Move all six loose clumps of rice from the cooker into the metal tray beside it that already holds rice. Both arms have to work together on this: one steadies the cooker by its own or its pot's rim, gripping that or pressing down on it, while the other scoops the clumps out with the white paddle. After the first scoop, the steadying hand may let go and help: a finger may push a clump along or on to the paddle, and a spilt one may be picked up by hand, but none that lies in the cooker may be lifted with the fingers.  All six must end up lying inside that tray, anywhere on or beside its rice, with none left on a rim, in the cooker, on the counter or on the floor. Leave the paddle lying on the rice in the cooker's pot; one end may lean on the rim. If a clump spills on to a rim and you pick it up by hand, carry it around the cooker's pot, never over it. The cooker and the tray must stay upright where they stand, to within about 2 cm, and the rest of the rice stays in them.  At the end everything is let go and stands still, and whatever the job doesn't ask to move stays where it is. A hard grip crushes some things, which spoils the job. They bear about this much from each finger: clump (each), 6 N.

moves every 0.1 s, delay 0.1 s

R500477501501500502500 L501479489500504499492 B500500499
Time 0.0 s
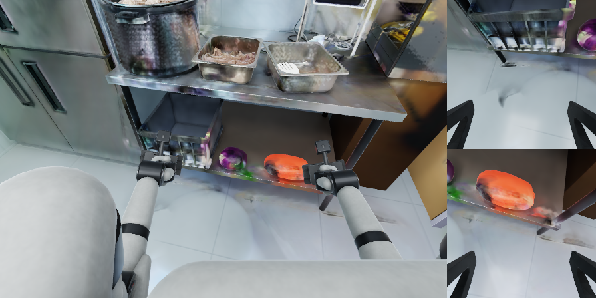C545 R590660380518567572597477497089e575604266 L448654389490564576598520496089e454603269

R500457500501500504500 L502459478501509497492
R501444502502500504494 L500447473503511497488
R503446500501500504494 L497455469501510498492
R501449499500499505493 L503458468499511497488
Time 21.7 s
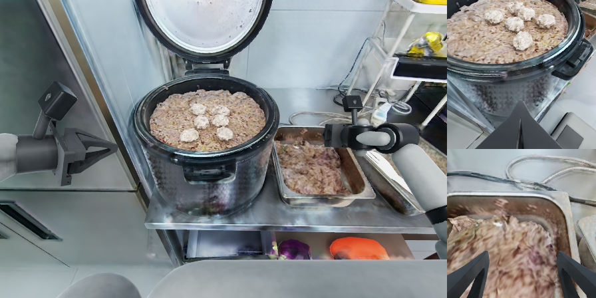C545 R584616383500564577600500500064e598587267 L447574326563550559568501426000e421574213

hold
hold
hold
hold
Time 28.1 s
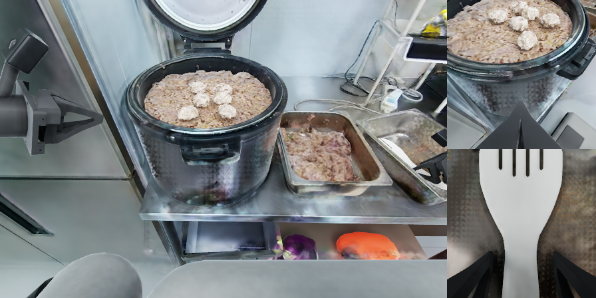C546 R652639369470577556588500548056e602567285 L446558329563550559568502426000e415572225

R499503500
R499503500
R499502500
hold
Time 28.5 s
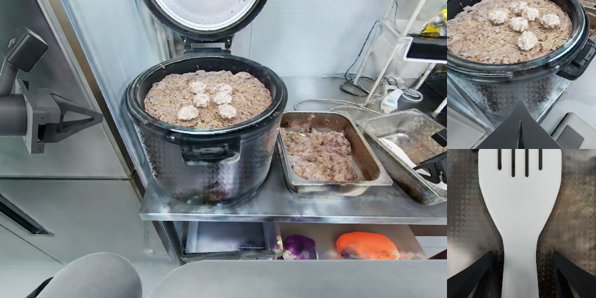C546 R652639369470577557588500548056e602568286 L446558329563550559568501426000e415572225

hold
hold
hold
R500501500500500500488
R500501500500500500488
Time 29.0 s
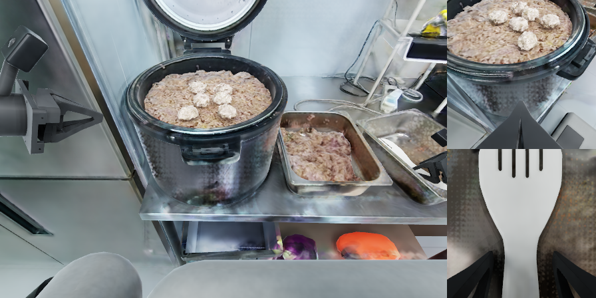C546 R652639369469577556588500548053e602568286 L446558329563550559568501426000e415572225

R501500500500500500473
R502500500500501499480
R502500500500501500488
R502499500500501500488
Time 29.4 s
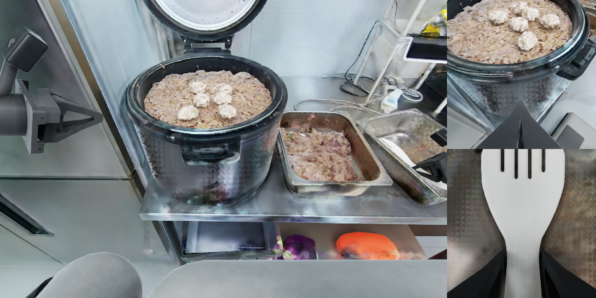C546 R651639369469577556588500548036e602568286 L446558329563550559568501426000e415572225

R502500500500500500488
hold
hold
hold
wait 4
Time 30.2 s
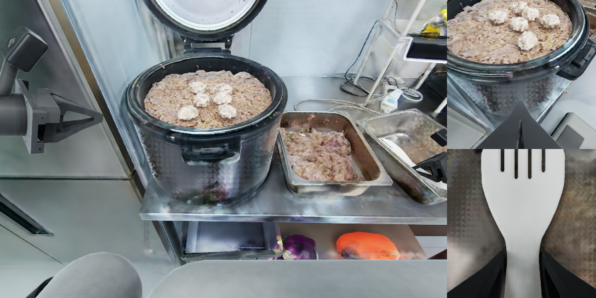C546 R651639369469577556588500548036e602568286 L446558329563550559568501426000e415572225

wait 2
R500489501500500499490
R501478501
R500480501
R503477496499500498490
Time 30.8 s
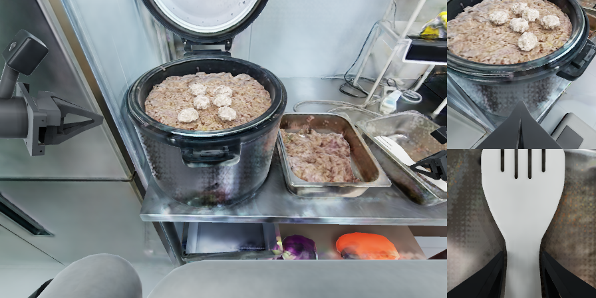C545 R654635368469576557588500548036e607569279 L448559327564550559568501426000e418572222

R502473495498502499490 L501502500
R500477499 L501502500e502505502
R503473500e512488488 L501502500e502505503
R500467500e512485488
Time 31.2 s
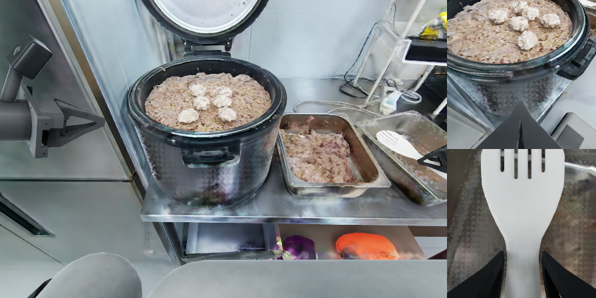C545 R654627366470578556588500547036e612570270 L449560327564550559567501426000e419573222

R500465500
R496466504
R490467507
R487474507
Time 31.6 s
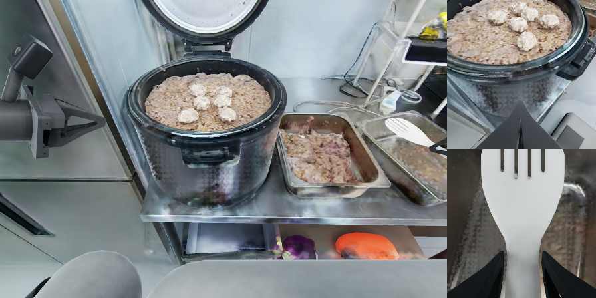C545 R654614367472578556589498546036e616565267 L449560327564550559567501426000e419574223

R484477511
R479477515
R476476518501498501490
R474476521
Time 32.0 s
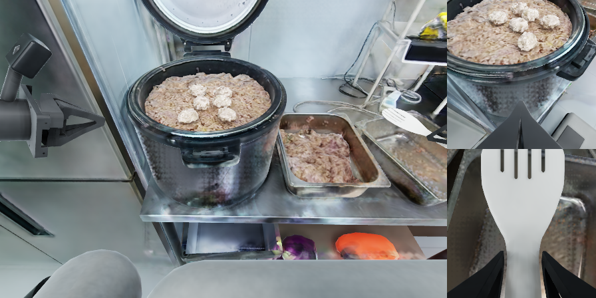C545 R648605371472579555589499546036e616562267 L449560327563550559568502426000e419574223

R473481522
R470482524500498500490
R481487516
R483484516
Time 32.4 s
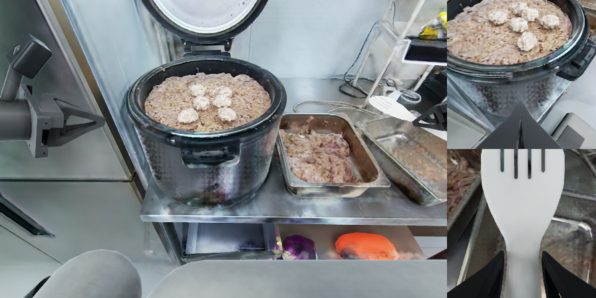C545 R638599379470579554588501548036e615559272 L449560327563550559568502426000e419574223

R479483519
R470480524
R480484517
R481483514502497500490
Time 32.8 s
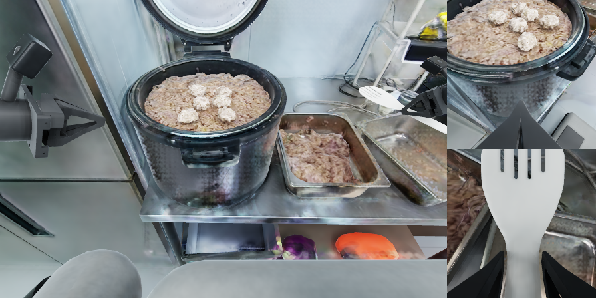C545 R630594385470578554588500548036e613557277 L449560327563550559568502426000e419574223

R476484513500497499490
R469482515500496500490
R467477514501495499490
R467476510500494499490
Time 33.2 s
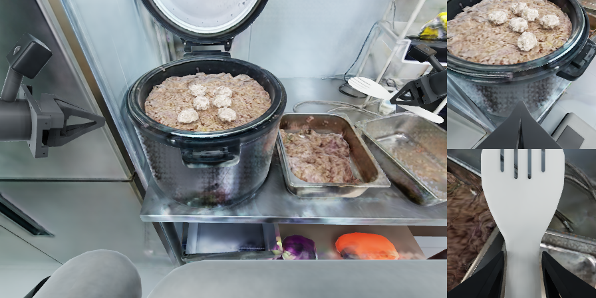C545 R622588390469579553586500551036e612555281 L449560327563550559568502426000e419574223

R468478508499493499490
R467479504499492499490
R466478500499491499490
R465478498498491499490
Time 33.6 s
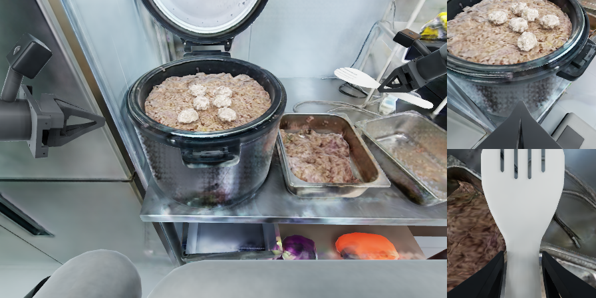C545 R610580392466580549581499559036e611550284 L449560327563550559568501426000e419574223

R467478496498491498490
R468476495499490498490
R468476495499490498490
R481486497499494499490
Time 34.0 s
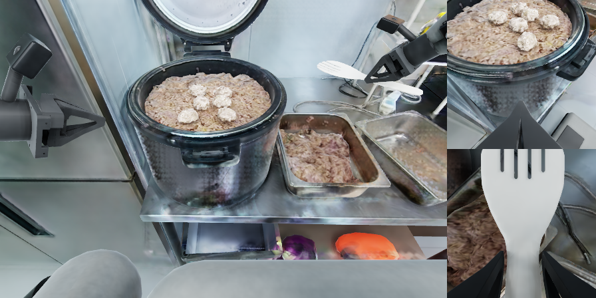C545 R596573391461582543573499569036e610546285 L449560327563550559568501426000e419574223

R479486496499493499490e499484502
R472484494498491498490e498481503
R466477494498489499490
R478479498500493499490
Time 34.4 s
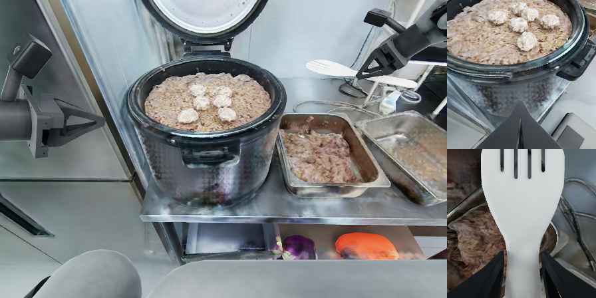C545 R588568389459584536566499576036e609540286 L449560327563550559568501426000e419574223

R477482497500494498490 L507501507499503500500
R470486493498492497490 L514502514498504501500
R462485492497489498490 L517500518499505503500
R463480493498490497490 L517499518499505503500
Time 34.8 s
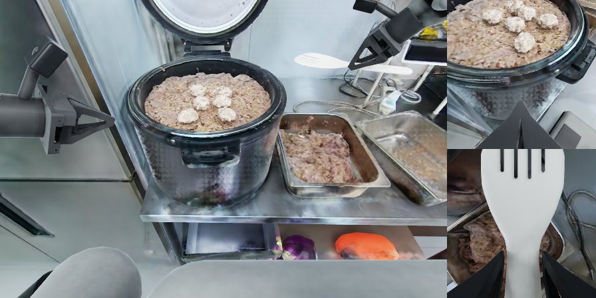C545 R578562387459586530558499581036e608535288 L452562330565552555565500424000e416572226

R464480492498491495490 L517500518499504502500
R465482491498491495490 L516499517500504502500
R463485491497490495490e487474506 L514498517500504502500
R464487490497491493490e485471506 L513500517500504502500
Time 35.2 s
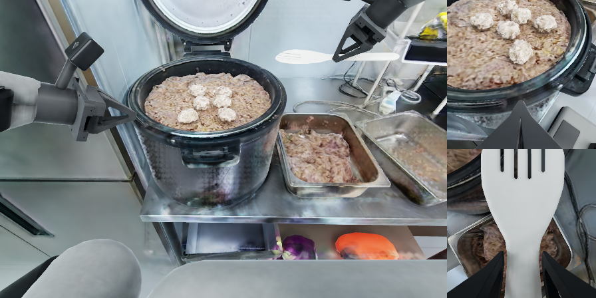C545 R565556384461589523548498588036e603529291 L459564336567555549560499420000e412566234

R466484491498492494490 L512499516500503502500
R465484490498492494490 L508504511
R467488489497493492490 L503507508501501501500
R466492489497493493490e479473505 L502510505
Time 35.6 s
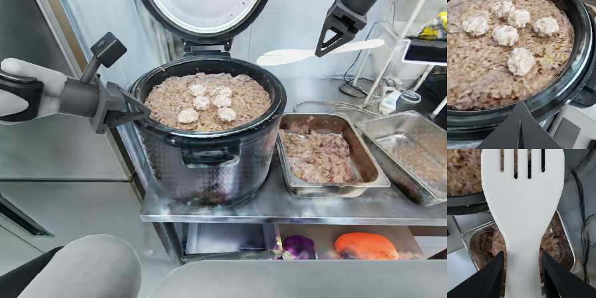C545 R552551380469594515537497593035e597519294 L464566341568557546556500417000e409561240

R465490490497492493490e476471504 L501511503
R465485491498492492490 L499510502
R465485490499491493490 L500509501
R464489490498492493490 L501508501
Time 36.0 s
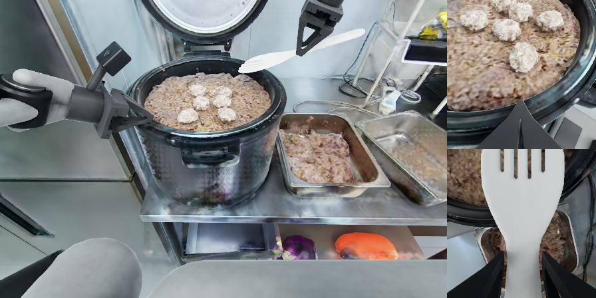C545 R539548376478597509528498596035e588510296 L464570342568558546556500417000e409562239

R469494491496494492490e468475501 L500507501
R472495492497495493490e468474499 L500505501
R477490494500494495490 L500506500
R482493499500496495490 L500506500
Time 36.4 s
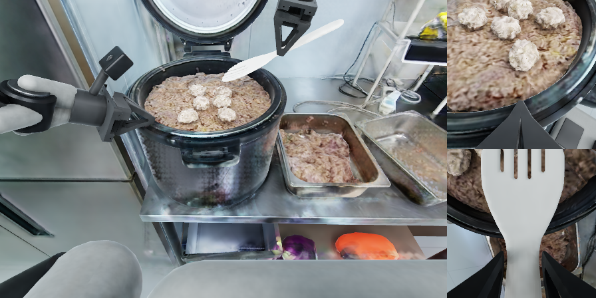C545 R528547372487599503521500598035e577503297 L464571342568557546556501417000e409562239

R486501500498498494490 L499506500
R487504500498499494490e474488499 L500505500
R487503499498498496490e476487497 L499505500
R488496501501498497490 L499505500
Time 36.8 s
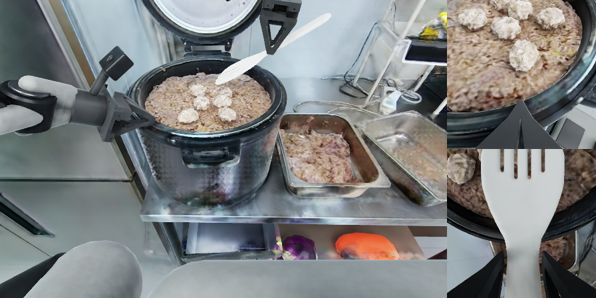C545 R524548373495600500520501598035e568500297 L464571342568557546556501417000e409562238

R489496501501499497490 L500505500
R491501500499499496490 L499505500
R493503500499499496490e479492497 L499505500
R494502499499499497490e481491495 L499505499
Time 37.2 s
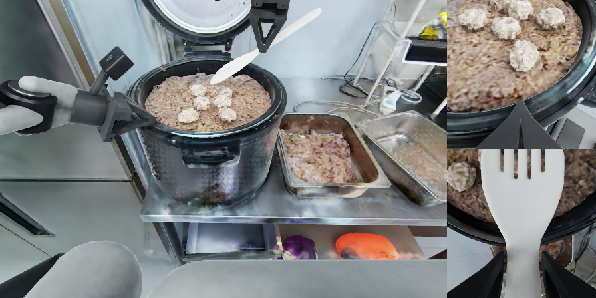C545 R520547373499600500519500598035e562498297 L464571342568557546556501417000e409562238

R495497500 L499505500
R496497500 L499505500
L499505499
L499505500
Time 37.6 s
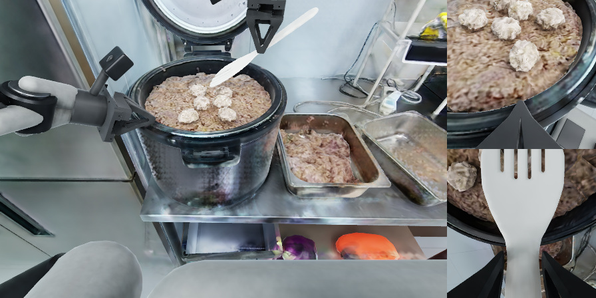C545 R519547373501600500519499598035e558496296 L464571342568557546556501417000e409562238

L499505500
L499505499
L499505499
L499505500
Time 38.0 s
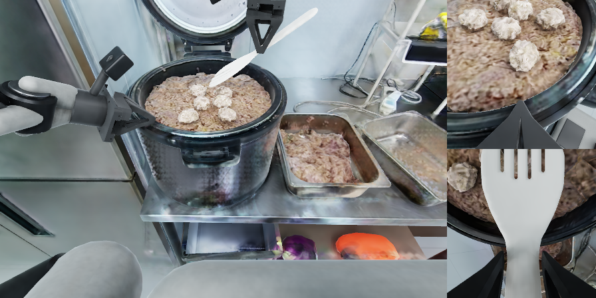C545 R519547373501600500518500598035e558496296 L464571342568557546556501417000e409562238

L499505500
L499505499
L499505499
L499505500
L499505500
R500508500 L499505499
R499517500501500501490 L499505499
R498519499 L499505500
R498518499 L499505499
R492509502e488500501 L499505500
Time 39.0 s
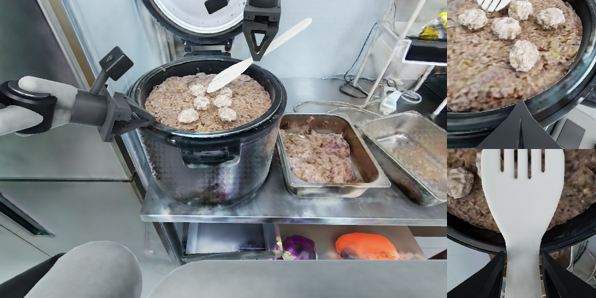C545 R517552374500600502517498599035e559497297 L464571342568557546556501417000e409562238

R483504502e479499501 L499505500
R477501503501499501490 L499505499
R474500502501498503490 L499505499
R477503503501500504490 L499505500
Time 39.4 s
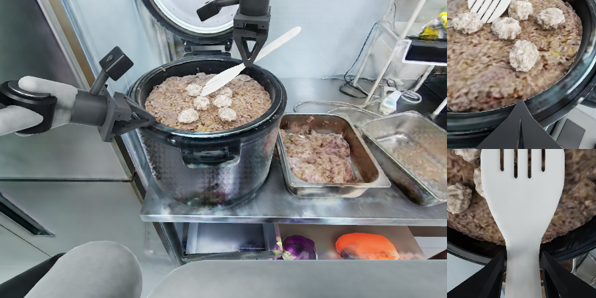C545 R512555374499600502517498598035e554499298 L464571342568557546556501417000e409562238

R480506504501501505490 L499505500
R481507503500501505490 L499505499
R483506502500501505490 L499505500
R494505500500501504490 L499505499
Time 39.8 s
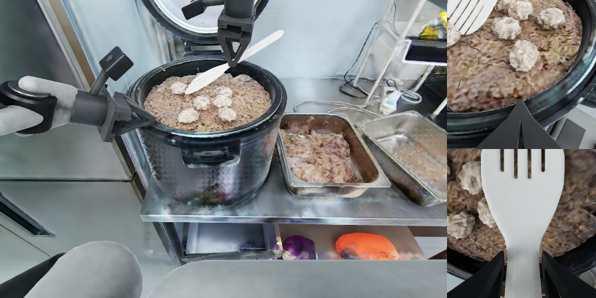C545 R504556376493600504517497599035e551501300 L464571342568557546556501417000e409562238

R503504496499501503490 L499505499
R510505495499501504490 L499505500
R513506495500501504490 L499505499
R511510497500502504490 L499505499
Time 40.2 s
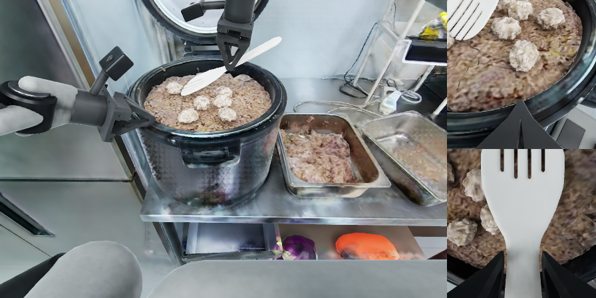C545 R503558375488599504516498599035e554502300 L464571342568557546556501417000e409562238

R507511499500502503490 L500505499
R499510499500501503490e505503502 L499505500
R494507500 L499505500
R491508501500500504490 L499505499
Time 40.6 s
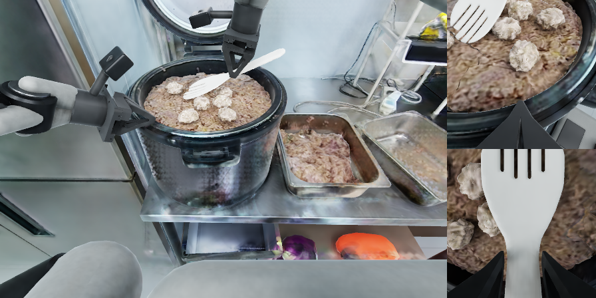C545 R505562374484599505518498598035e559504301 L464571342568557546556501417000e409562238

R485510502501500507490 L499505500
R480510501500499506490 L499505500
R478508498499498504490 L499505499
R477503501 L499505499
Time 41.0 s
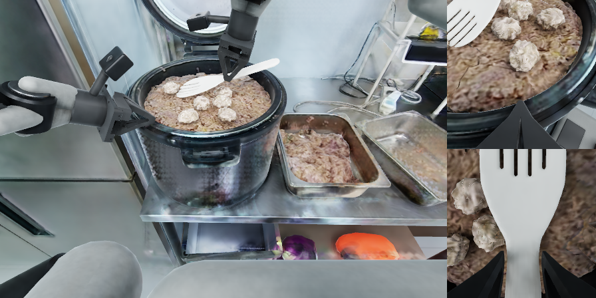C545 R500565376478597506519498598035e559506303 L464571342568557547556501417000e409562238

R480502504 L500505499
R488502502 L500505500
R489501500 L500505500
R489501502 L499505499
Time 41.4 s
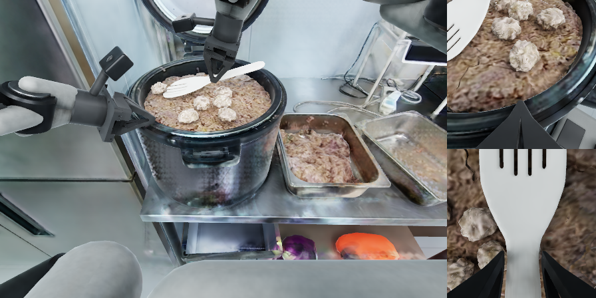C545 R493566376476597506518498598035e554508304 L464571342568557547556501417000e409562238

R489501503 L499505499
R492502500 L499505499
R494501499 L499505499
R495501500 L500505499
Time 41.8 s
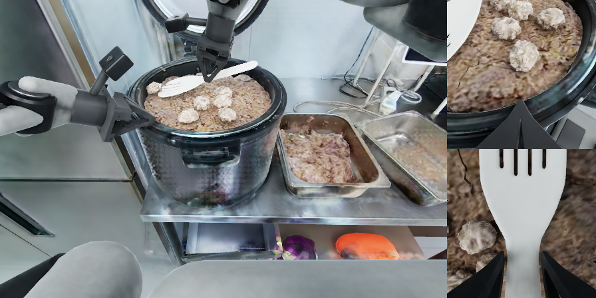C545 R490566377477597507518497598035e550508305 L464571342568557547556501417000e409562238

R493501500 L499505499
R491501500 L499505499
R492501500 L499505499
R494501499 L500505499
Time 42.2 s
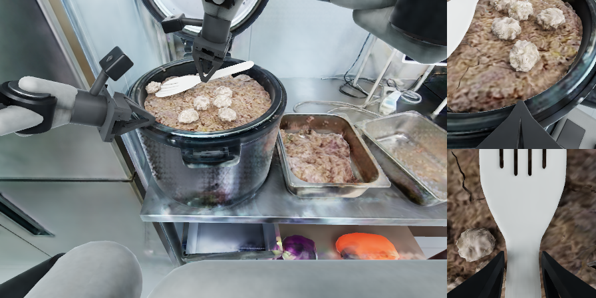C545 R488566378477597508518497598035e547509305 L464571342568557547556501417000e409562238

R497500498 L499505499
L499505499
L499505499
L499505499
L499505499
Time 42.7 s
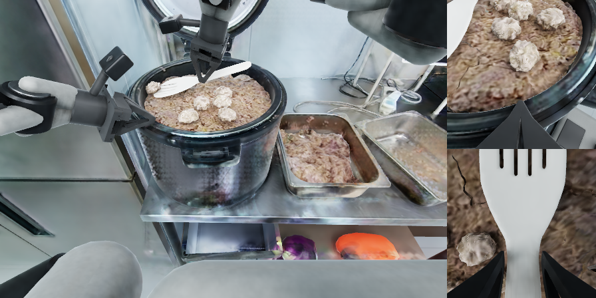C545 R487567378477597507518497598035e546509305 L464571342568557547556501417000e409562238

L499505499
L499505499
L499505499
L500505499
